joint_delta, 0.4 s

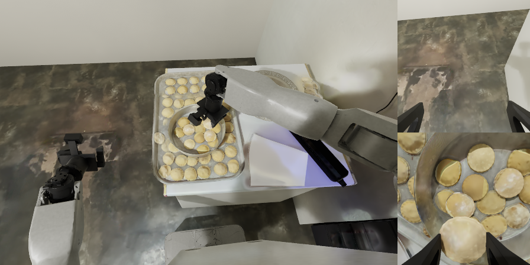R joints -49 -30 71 84 24 -12 83, 550 -41 141, -13 10 -99, 80 60 -4, 45. L joints -23 17 14 -112 8 38 9, 477 414 145, 80 7 -60, -2 -99 -13, 89. Torso joints -137. Base. Head -6 63. Camera 166 52 814, 45 -6 -89, -11 -99 1

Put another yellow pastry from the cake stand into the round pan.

R486573559473507508474498 B500500500 E500500
